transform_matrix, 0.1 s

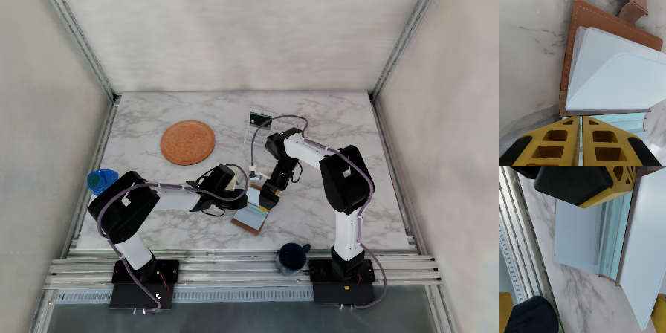R 206 -75 70, -51 38 -77, 73 -28 -62, 92. L 230 0 15, 19 -61 -77, -27 -78 56, 0. Camera -173 -10 954, 51 -1 -86, -1 -100 1
right matrix: 0.453 0.730 -0.512 0.206 0.881 -0.278 0.383 -0.075 0.137 -0.625 -0.769 0.070; gripper: 0.092
left matrix: 0.945 -0.267 0.191 0.230 -0.097 -0.784 -0.613 0.000 0.313 0.560 -0.767 0.015; gripper: 0.000

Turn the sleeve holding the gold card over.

right matrix: 0.453 0.730 -0.512 0.206 0.881 -0.278 0.383 -0.075 0.137 -0.624 -0.769 0.070; gripper: 0.093
left matrix: 0.945 -0.266 0.189 0.232 -0.100 -0.787 -0.609 0.011 0.311 0.557 -0.770 0.028
